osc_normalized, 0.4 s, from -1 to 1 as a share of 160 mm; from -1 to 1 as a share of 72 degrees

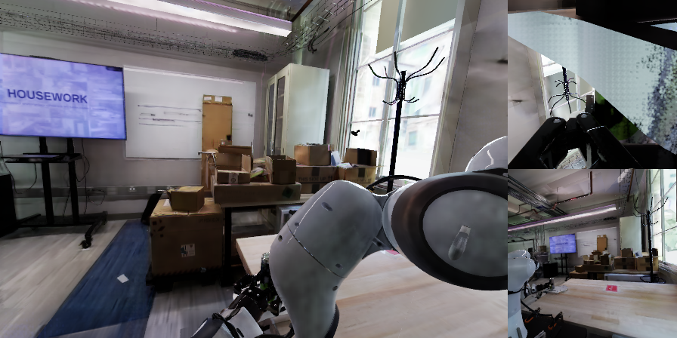R 574 291 88, 62 -77 15, 78 63 -2, 54. Camera 68 525 488, 94 -31 -15, -31 -95 4

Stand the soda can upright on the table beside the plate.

[-0.002, -0.001, 0.333, -0.003, 0.015, -0.001, 0.66]
